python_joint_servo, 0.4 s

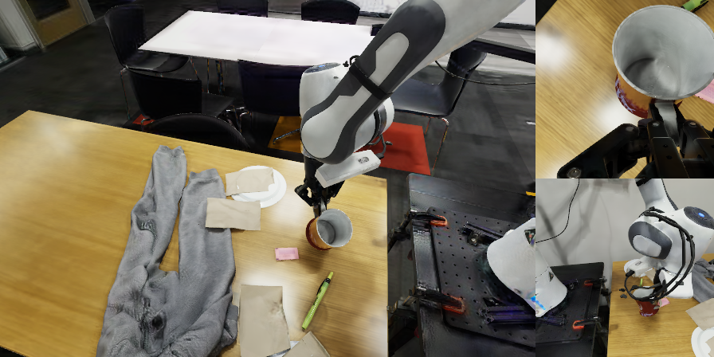R joints 8 23 -17 -138 28 146 15, 433 -61 128, -16 17 -97, 76 65 -1, 13. Camera 453 402 696, 17 -67 -72, -97 -25 1
arm.servo_j([0.142, 0.404, -0.295, -2.404, 0.482, 2.551, 0.268])
arm.gripper.move(0.013)

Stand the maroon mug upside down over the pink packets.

arm.servo_j([0.397, 0.305, -0.445, -2.608, 0.427, 2.858, 0.754])
arm.gripper.move(0.000)
